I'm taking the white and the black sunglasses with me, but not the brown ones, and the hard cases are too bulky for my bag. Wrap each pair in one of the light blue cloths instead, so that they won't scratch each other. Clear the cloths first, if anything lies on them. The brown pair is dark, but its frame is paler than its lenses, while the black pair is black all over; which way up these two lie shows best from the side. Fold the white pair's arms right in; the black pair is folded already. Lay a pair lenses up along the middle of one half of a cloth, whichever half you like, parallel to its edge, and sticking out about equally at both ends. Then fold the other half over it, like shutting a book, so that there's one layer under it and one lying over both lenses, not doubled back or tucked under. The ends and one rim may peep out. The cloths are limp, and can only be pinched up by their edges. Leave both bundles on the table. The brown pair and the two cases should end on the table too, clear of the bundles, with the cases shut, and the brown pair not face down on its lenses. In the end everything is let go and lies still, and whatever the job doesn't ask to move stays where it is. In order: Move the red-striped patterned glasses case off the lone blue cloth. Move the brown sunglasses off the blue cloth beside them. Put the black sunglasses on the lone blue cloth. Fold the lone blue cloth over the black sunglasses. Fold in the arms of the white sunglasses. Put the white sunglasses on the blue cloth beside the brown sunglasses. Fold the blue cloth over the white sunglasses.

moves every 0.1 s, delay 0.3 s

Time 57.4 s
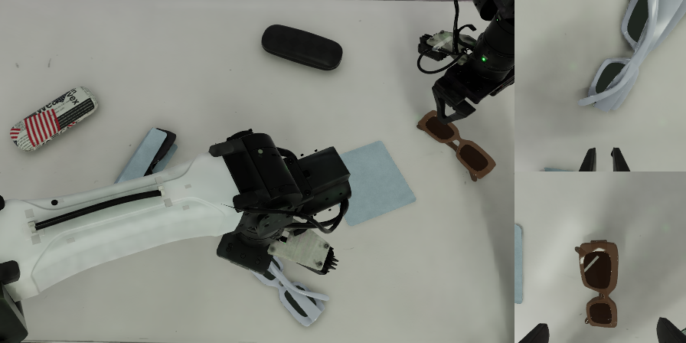C563 R582658357501600499581500558079 L502660300494599513455509411012

L517509486493515500500
L513510487493514500500
L511510488494512501500
L512509489494512500500
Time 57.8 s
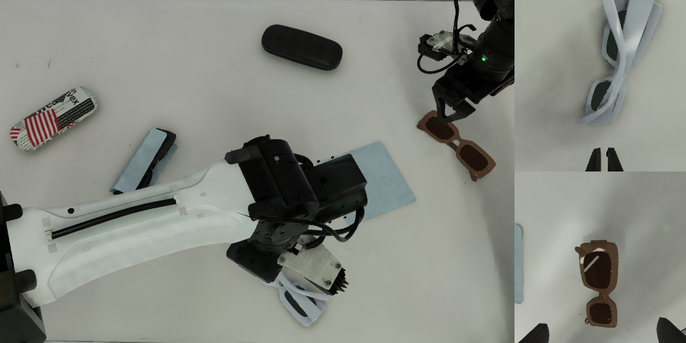C563 R582658357501600499581500558079 L506660297496599510442506419005

L514509489494512500500
L513510488494512500500
L513509488494511500500
L511510489494510500500
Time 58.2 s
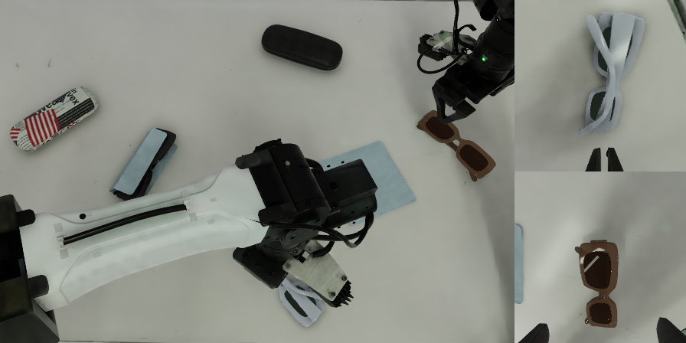C563 R582658357501600499581500558079 L508660295497600508435504424005

L508509491495508500500
L506509493495506500500
L505509495496504500500
L505509495496503500500
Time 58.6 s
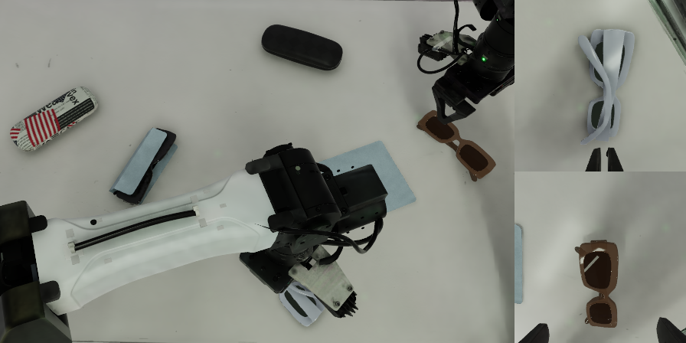C563 R582658357501600499581500558079 L510660293497600506430502429005

L506509496496503500500
L505508496497503500500
L504506497498502500500
L501502498
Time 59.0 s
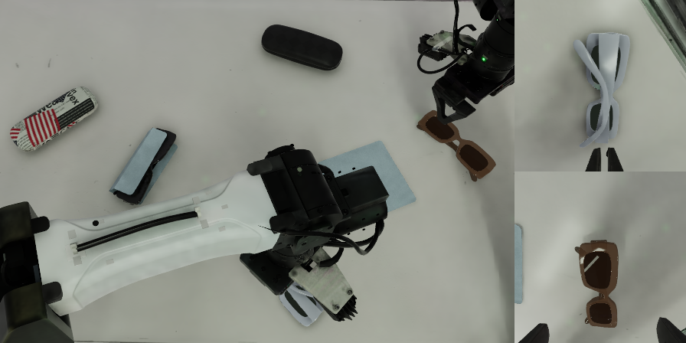C563 R582658357501600499581500558079 L510661292497600504429501430005

hold
hold
hold
hold
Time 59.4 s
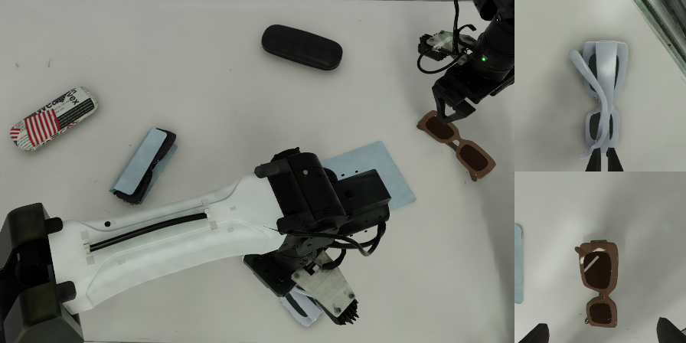C563 R582658357501600499581500558079 L511663292497600502427499431005

L501510500500500499496
L501518499500501499500
L500525498
L499522498
L502516500
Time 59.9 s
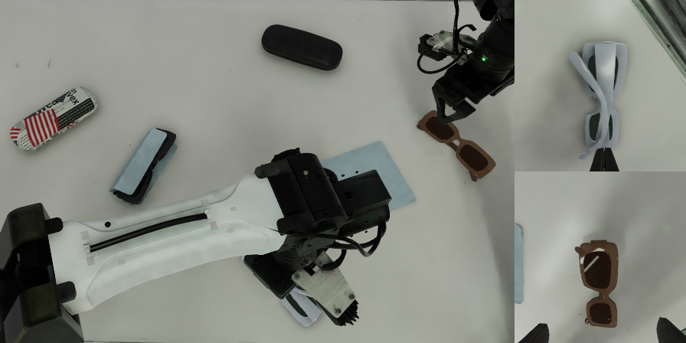C563 R582658357501600499581500558079 L511664291497600502427499432000

L502513501501501498506
L502509501
L500510500
L499511500
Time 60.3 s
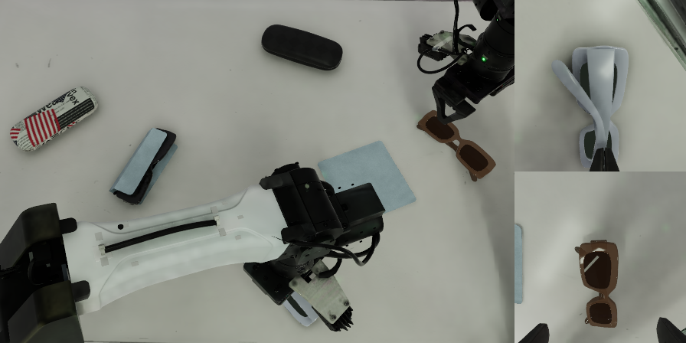C563 R582658357501600499581500558079 L511670291496600502427498432000

L498512500
L497513500
L497513500
L497514500
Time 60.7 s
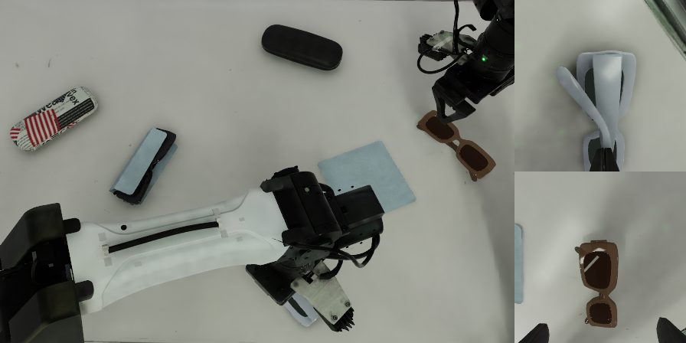C563 R582658357501600499581500558079 L511672291497600502426499433000

L497511500
L497508500
L496508500
L495508499
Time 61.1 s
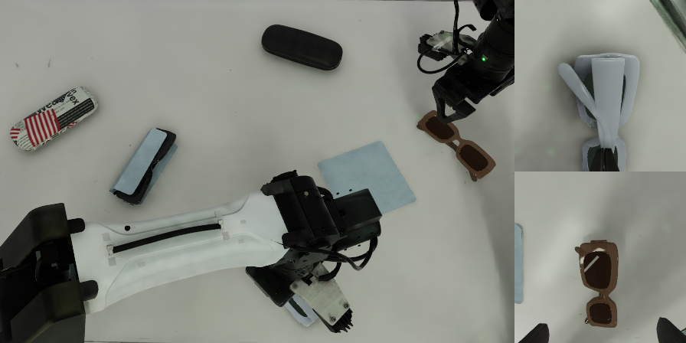C563 R582658357501600499581500558079 L512674291498600502426500433000

L495508499
L496506499
L498503500
L497503500
